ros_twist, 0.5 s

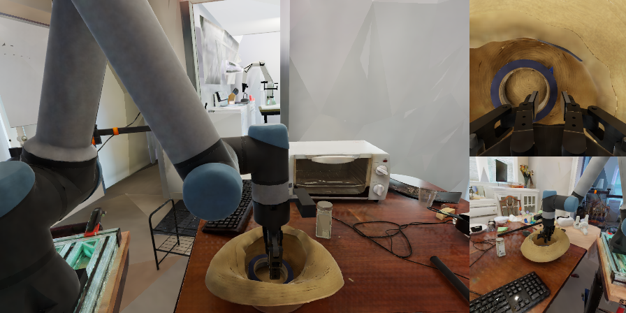R 439 18 84, -1 -8 -100, -29 -95 7, 30. Camera 269 -379 455, 23 93 -28, 97 -25 -5

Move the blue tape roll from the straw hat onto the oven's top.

twist: {linear: {x: -0.002, y: -0.005, z: -0.028}, angular: {x: 0.00, y: 0.00, z: 0.00}}
gripper: {position: 0.030}
